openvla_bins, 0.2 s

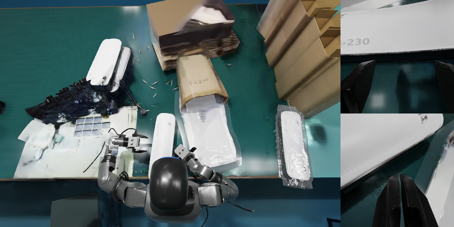R 49 181 938, -45 -41 80, 69 -72 2, 2. L -133 169 951, 87 18 46, -7 97 -24, 65. Camera 1007, -1 -42 -91

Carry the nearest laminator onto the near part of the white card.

118 135 144 128 128 130 8 135 132 141 129 126 128 203
